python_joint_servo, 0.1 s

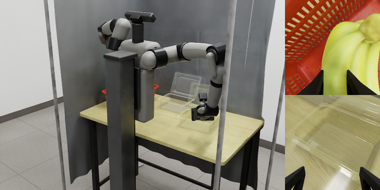R joints -3 108 -69 -124 30 -42 3, 262 -245 115, 62 60 -51, 69 -72 -1, 70. L joints -69 60 -112 -75 68 -2 -6, 433 398 75, 48 -9 -87, -54 -81 -21, 27. Torso joints 640. Base. Camera -1157 -1066 823, 71 62 -34, 66 -75 0
right.servo_j([-0.058, 1.879, -1.210, -2.163, 0.516, -0.737, 0.055])
right.gripper.move(0.070)
left.servo_j([-1.213, 1.055, -1.951, -1.314, 1.179, -0.028, -0.101])
left.gripper.move(0.027)
torso.move(0.640)
base.move(0.000, 0.000, 0.000)

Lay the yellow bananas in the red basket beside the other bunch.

left.servo_j([-1.209, 1.051, -1.952, -1.313, 1.177, -0.030, -0.102])
left.gripper.move(0.020)
